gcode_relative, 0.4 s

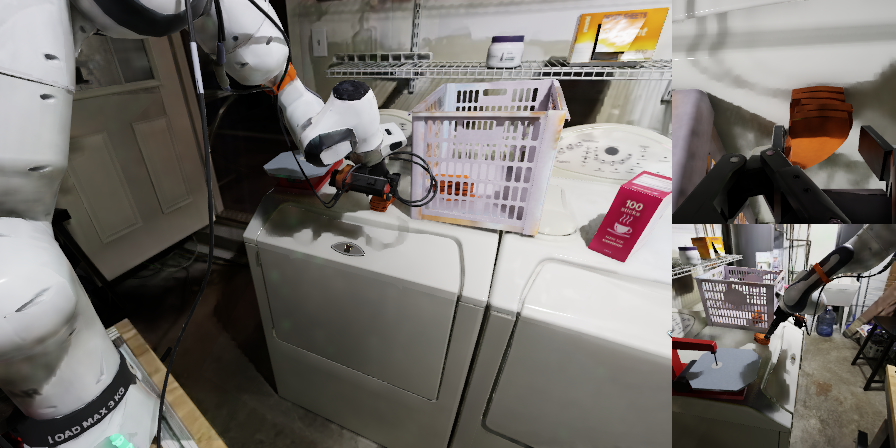R 708 4 46, 49 13 -86, -23 97 2, 58. Camera 44 -455 449, 62 58 -52, 67 -75 -4

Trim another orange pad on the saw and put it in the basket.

G91 G1 X0.3 Y-0.4 Z0.4 A0.0 B0.0 C0.0 S58.5
